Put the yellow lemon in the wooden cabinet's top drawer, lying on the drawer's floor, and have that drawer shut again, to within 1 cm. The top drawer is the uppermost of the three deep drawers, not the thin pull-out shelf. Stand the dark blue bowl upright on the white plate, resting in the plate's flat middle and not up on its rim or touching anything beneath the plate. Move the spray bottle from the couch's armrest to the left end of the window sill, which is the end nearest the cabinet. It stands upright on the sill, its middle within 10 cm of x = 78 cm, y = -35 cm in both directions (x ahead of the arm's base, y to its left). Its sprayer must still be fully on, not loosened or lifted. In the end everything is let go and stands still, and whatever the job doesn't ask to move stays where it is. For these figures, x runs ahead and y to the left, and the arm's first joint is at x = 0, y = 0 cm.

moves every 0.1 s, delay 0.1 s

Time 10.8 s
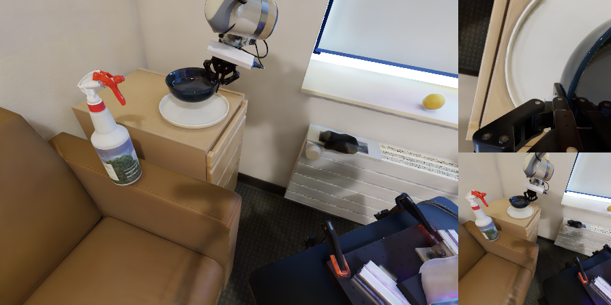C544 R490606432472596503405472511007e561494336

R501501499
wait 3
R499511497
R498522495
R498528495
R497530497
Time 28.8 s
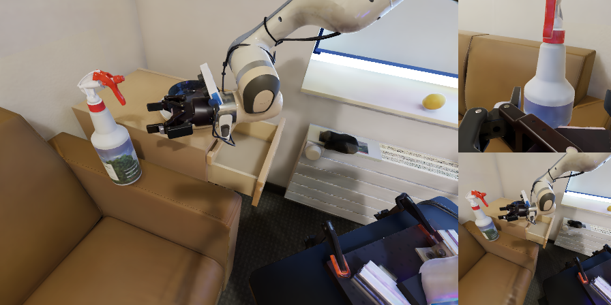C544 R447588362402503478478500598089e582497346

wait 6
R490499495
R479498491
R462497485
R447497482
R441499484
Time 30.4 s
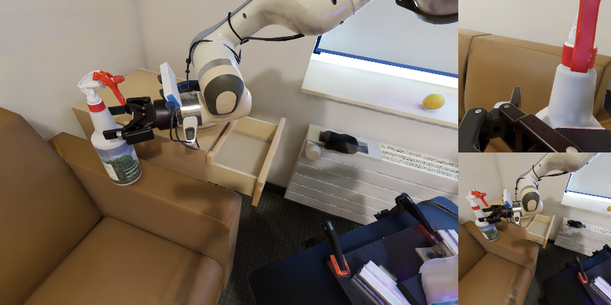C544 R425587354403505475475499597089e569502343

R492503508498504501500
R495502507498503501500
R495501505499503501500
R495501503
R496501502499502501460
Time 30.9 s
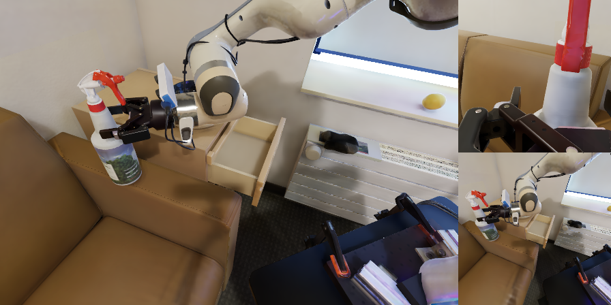C544 R423587355403505477477500597089e567504343

R497501501500501501460
R498501500501501501460
R498500500501500501460
R499500500501500500460
R500500500501500500460
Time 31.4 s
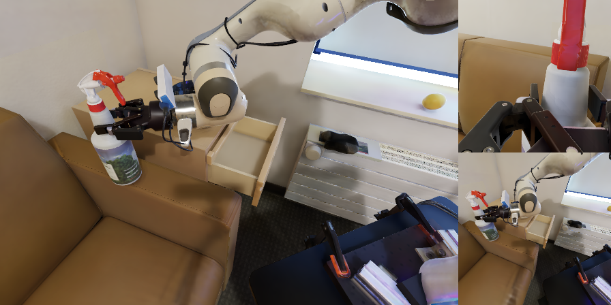C544 R422588356402503479479501598051e567505343

R500500499501500500460
R500500499501500500460
R500500499501500500460
R500500500501500500460
hold
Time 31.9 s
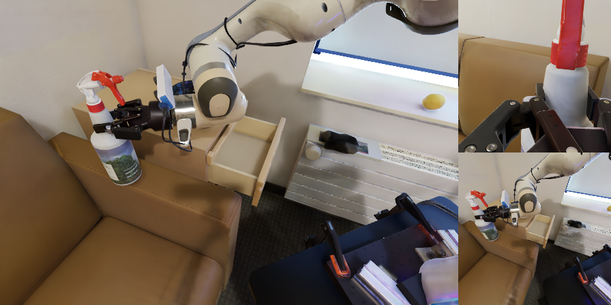C544 R422587355402503479479501598045e567505343

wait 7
R501488501
R501475501
R502451501
R502428499
R517413502498500500490
R534409503497502499490
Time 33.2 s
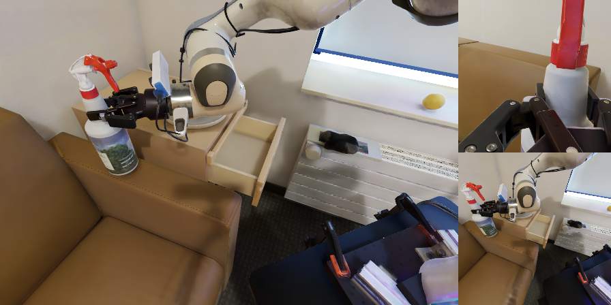C544 R420577358402502481481498598045e569500342

R560430512497505498490
R581453518497507497490
R595477522497509497490
R600488523497510498490
R599491522497511501490
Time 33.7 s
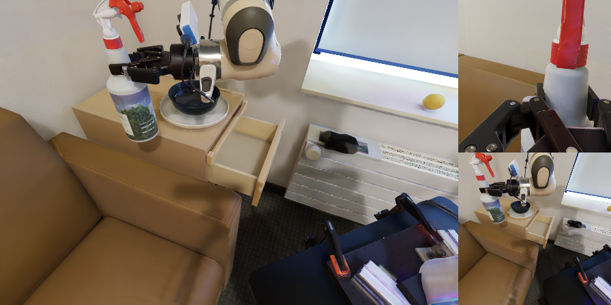C544 R440558370400505493493498600045e585480337

R595490520497511502490
R592487519498511502490e538456463
R589485519498510502490e531456460
R588484520499510502490
R587484522499511501490
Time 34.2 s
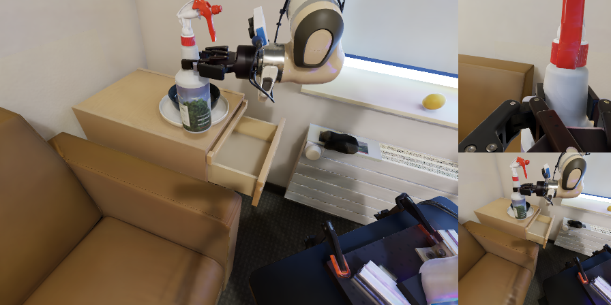C544 R475559384401505511511499599045e604469331

R587484523499511502490
R586485523498511502490
R585485523498511503490
R584486522498511503490
R583486522497510503490
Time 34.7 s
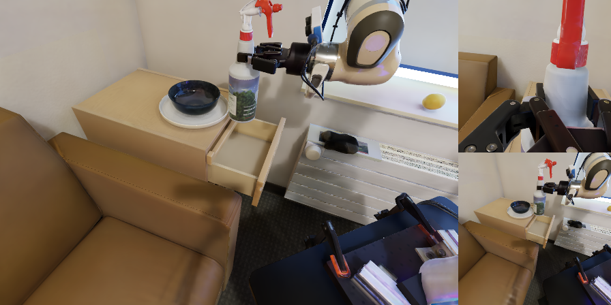C544 R509558399405505530530497595045e613461321

R582486522497509503490
R581485522497509504490e507486477
R580485522497509504490e507488480
R578486522497508504490
R577485523497508504490
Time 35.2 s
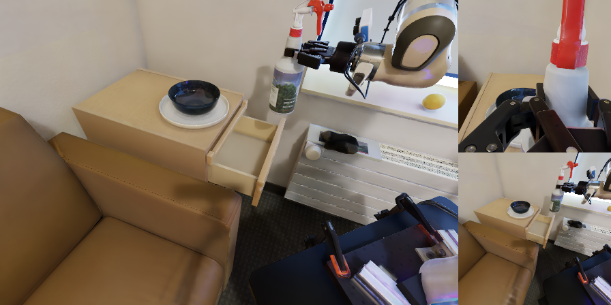C544 R543559413412506548548496588045e620458315

R577484526497508505490
R577484529498509505490
R576485532498509505490
R574487536498509506490
R569489543499509506490
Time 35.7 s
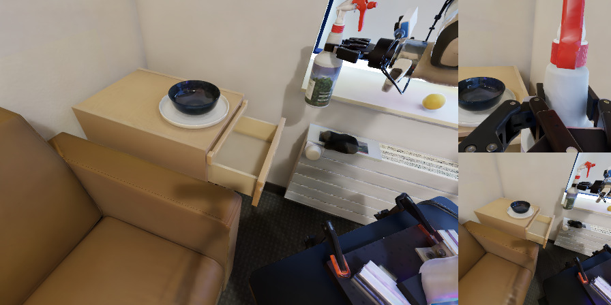C544 R576557426423507563563496578045e626459313

R566492550499509507490e520519515
R560495560499510507490e519526522
R555498568498510506490
R542499579498511506490
R533499587498511506490
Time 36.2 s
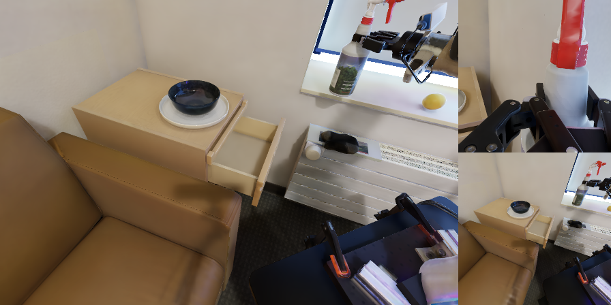C544 R604555445434505575575495566045e632465317

R525499593499511507490
R522500596500510507490
R518511584500509507490
R517522572500507506490
R512531547500504506490
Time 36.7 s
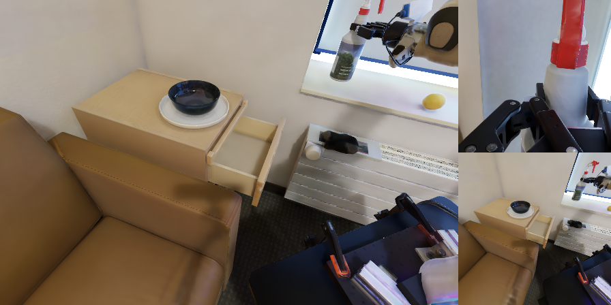C544 R614556476446504584584496554045e634479329

R509535529499502506490
R506529516499501506490
R504521510500500505490
R502508507500500504490
R500504505
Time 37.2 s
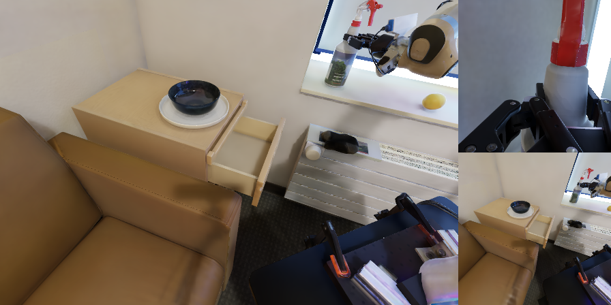C544 R617567484449503586586498551045e635492337

R499505503
R499505502
R499505502
R499505502
R499505501
R499505500
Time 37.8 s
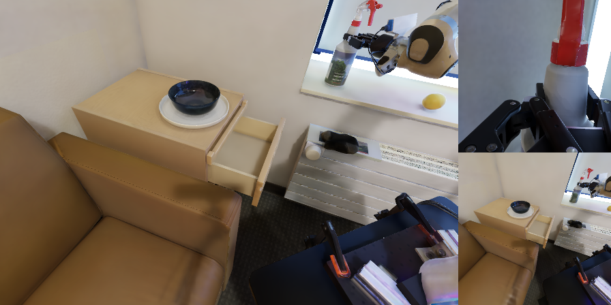C544 R617567485450502586586499550045e635493337

R498504499
R497504499
R497504498
R497504498
R497504497
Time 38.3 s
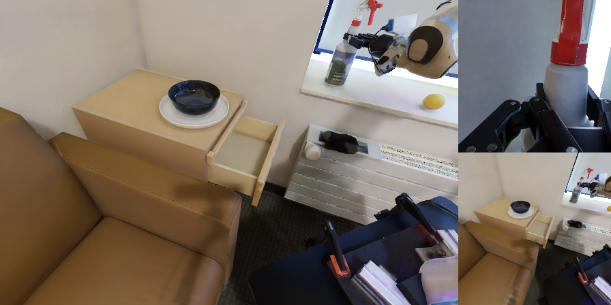C544 R618567486450502586586500550045e635494338

R497505497
R497505497
R497505497500499500540
R497505497499499500540
R497505497499499500540
R498501498500499499537
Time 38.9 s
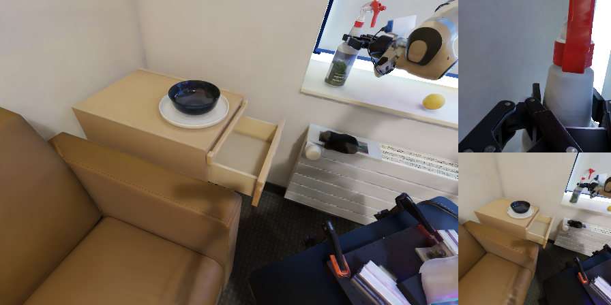C544 R617568485450502586586501550057e635494338

R501495499501499499528
R502492499501499499518
R502492499501500499509
R501494498
R501495498
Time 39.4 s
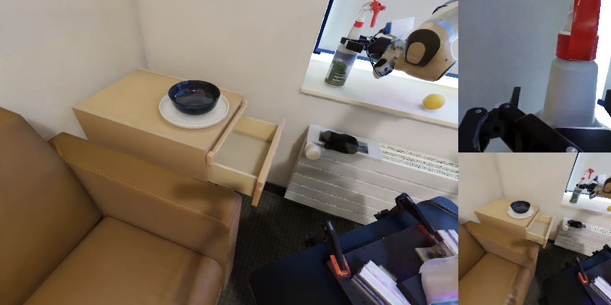C544 R617569486449502586586500551089e635495338

R500496497
R500498497
R500499497
R500501497
R499501496
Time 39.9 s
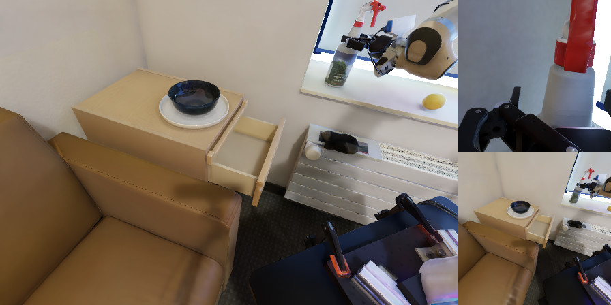C544 R617568486449502586586500551089e635494338

R505501487
R511499478
R523498461
R532497447
R544501438498496492500
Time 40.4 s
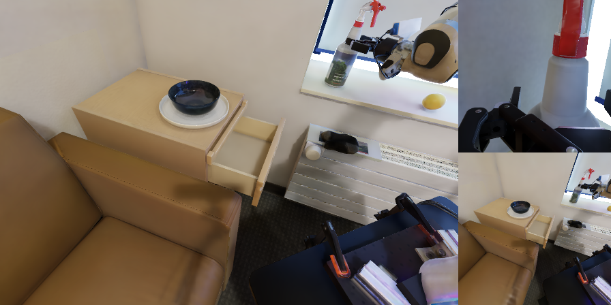C544 R621568479449502586586501551089e637491335

R551504435496491484500
R551507447493487476500
R546507460491485472500
R540509474490483470500
R536511483489482469500
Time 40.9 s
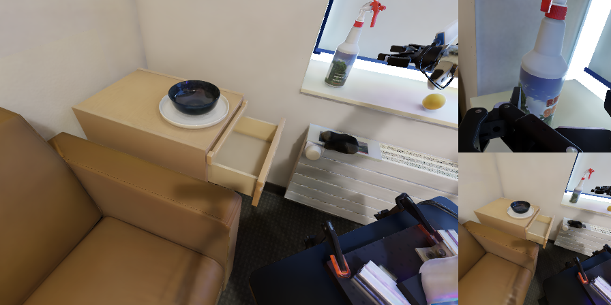C544 R642572457441521578577485562089e642481326

R537514490490483468500
R540516495490483467500
R542518497490483467500
R544518498490483466500
R546518498491483467500
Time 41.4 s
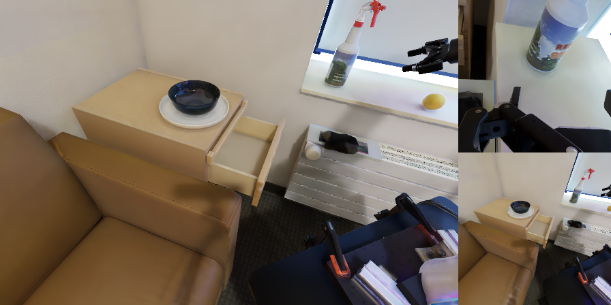C544 R657577447441556558550469581089e639478326

R546519499491483467500
R547520500492482467500
R547522501492482466500
R548523502492482466500
R548524503492481466500
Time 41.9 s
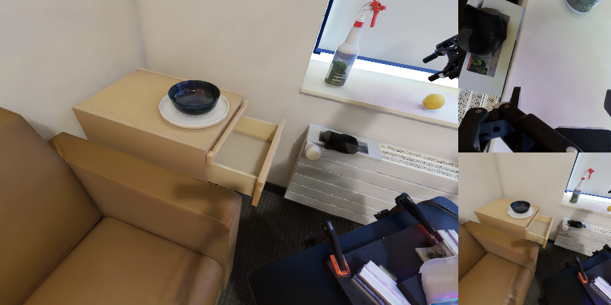C544 R675582439460584536517468593089e635479329

R548524504492480466500
R548523504492479465500
R544522505493479468500
R539520507494480471500
R530516510496483477500
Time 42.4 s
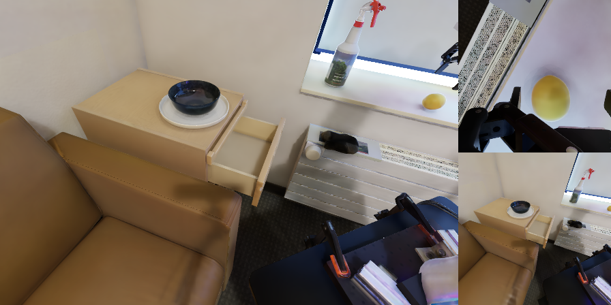C544 R693588432492598517486482597089e630481333

R523513511498486482500
R513509513499490488500
R506507514500492492500
R501505515501493495500
R499505516502494496500
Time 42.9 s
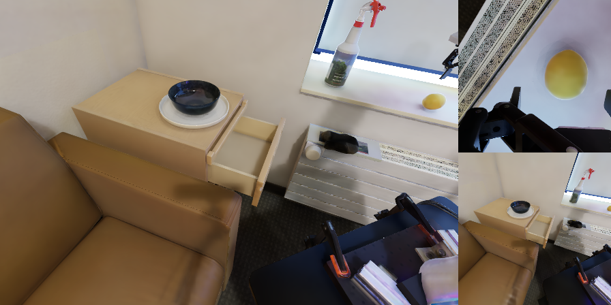C544 R701591431506599512475490596089e628483336

R498505516502494497500
R497505516502494497500
R497505514501496497500
R498504511501497498500
R501502508
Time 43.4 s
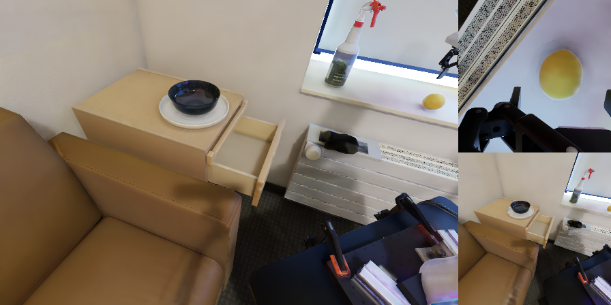C544 R700592433508599513471490595089e627484336

R503500504
R504499502
R503499500
hold
hold
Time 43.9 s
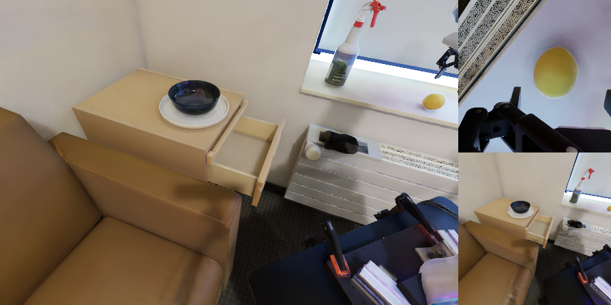C544 R701592435509599514469490595089e627485337

hold
R498500499
R498500500
R497500500
R497500500
R497500500
R498500499
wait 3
R500509501
R501518503
R503532505
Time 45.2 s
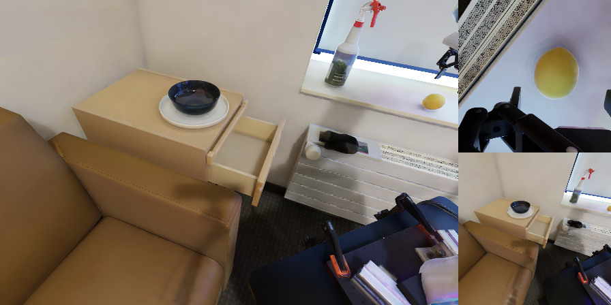C544 R700593435509599513470490595089e627486338

R506543509
R508547512
R510547515503501498500
R509539515503501498500
R508530514503501499500
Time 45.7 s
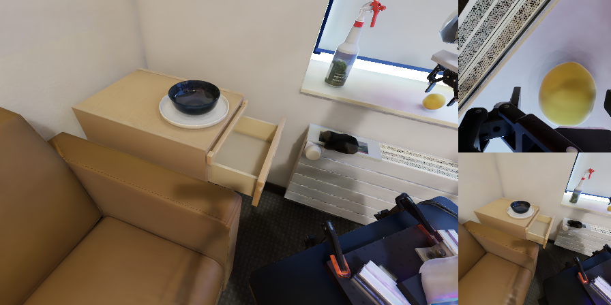C544 R701608435508599511469492595089e630495340

R506517513503501499500
R505507512504501499500
R504501510504501499500
R503499509504501499500
R502499508503501499500
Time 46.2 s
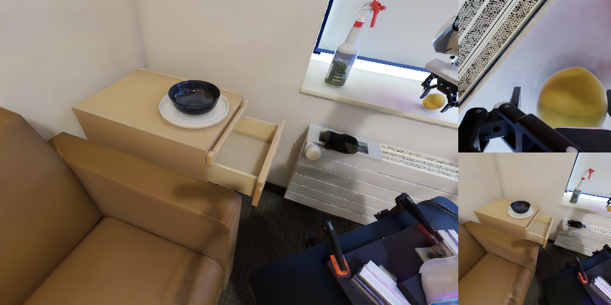C544 R702614436508599512469491595089e631501342

R502500507503501499500
R502501505502501499460
R501502503501500499460
R501502501501500499460
R500501501500500500460
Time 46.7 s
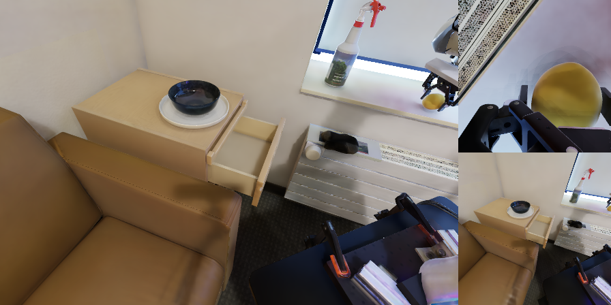C544 R703614438509599514470489595071e631501342

R499500500500500500460
R498501499499500500460
R498501499499500500460
R499501499499500500460
hold
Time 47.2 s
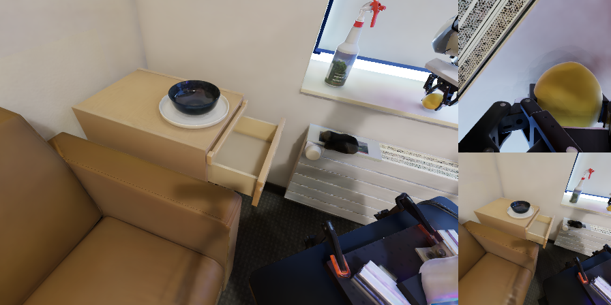C544 R703614438509599514470489595059e631501342

hold
hold
hold
hold
hold
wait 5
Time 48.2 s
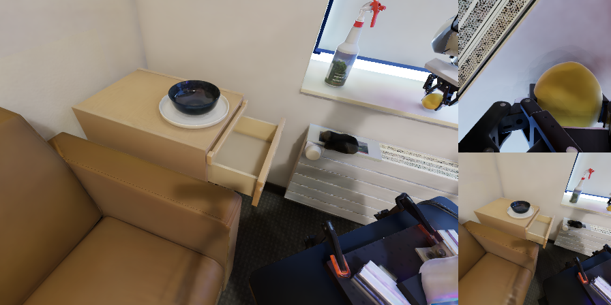C544 R703614438509599514470489595059e631501342

hold
R499488499
R499476499
R491455498500497500490
R483436496501493500490
R457441490501483499490
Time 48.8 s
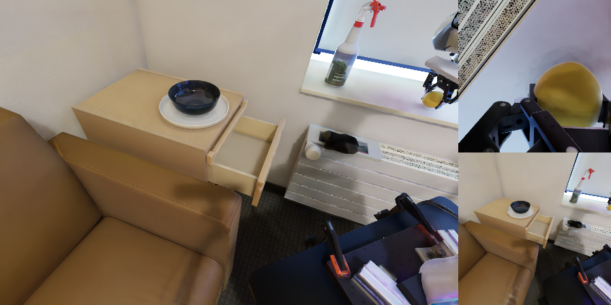C544 R702610439509599514469490594059e630499342

R433454480500473499490
R413475472499466498490
R404489469500463497490
R402496467500461497490
R404496466501460497490
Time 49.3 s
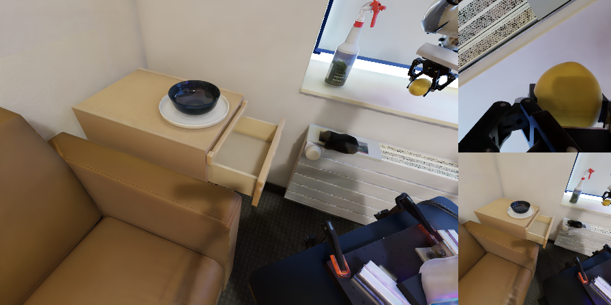C544 R676601439504599515439491579059e620483338

R407494466501460496490
R410491468502460496490
R411490469502460496490
R411490470503460496490
R412490472503460496490
